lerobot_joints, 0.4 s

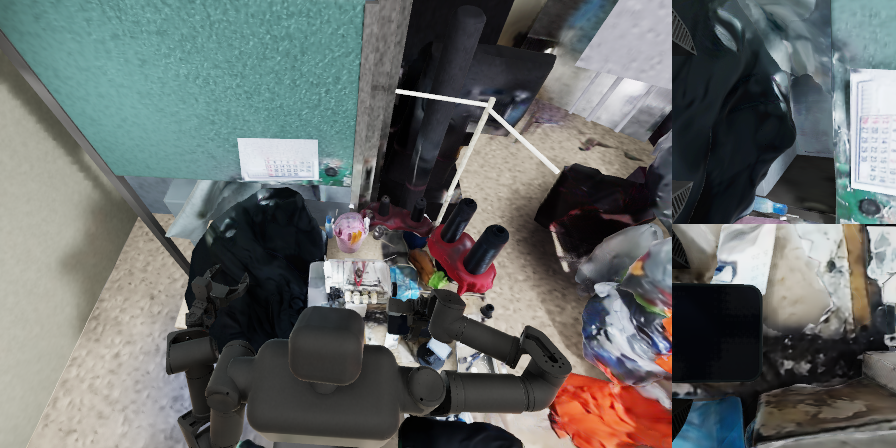R joints 89 -92 -72 -149 -21 55 51, 269 -264 7, 1 20 -98, 100 -3 0, 94. L joints 23 10 49 -159 28 61 -35, 373 343 188, 94 -24 -26, -25 -97 0, 94. Camera -129 -23 1232, 56 2 -83, 6 -100 1
{"right_j1.pos": 88.8, "right_j2.pos": -91.9, "right_j3.pos": -71.7, "right_j4.pos": -148.7, "right_j5.pos": -20.7, "right_j6.pos": 55.5, "right_j7.pos": 51.1, "right_grip.pos": 100, "left_j1.pos": 23.3, "left_j2.pos": 9.5, "left_j3.pos": 49.0, "left_j4.pos": -159.3, "left_j5.pos": 28.3, "left_j6.pos": 61.1, "left_j7.pos": -35.1, "left_grip.pos": 100}

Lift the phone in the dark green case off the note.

{"right_j1.pos": 89.3, "right_j2.pos": -92.4, "right_j3.pos": -71.3, "right_j4.pos": -148.3, "right_j5.pos": -21.1, "right_j6.pos": 55.5, "right_j7.pos": 50.0, "right_grip.pos": 100, "left_j1.pos": 23.3, "left_j2.pos": 9.5, "left_j3.pos": 49.0, "left_j4.pos": -159.3, "left_j5.pos": 28.3, "left_j6.pos": 61.1, "left_j7.pos": -35.1, "left_grip.pos": 100}
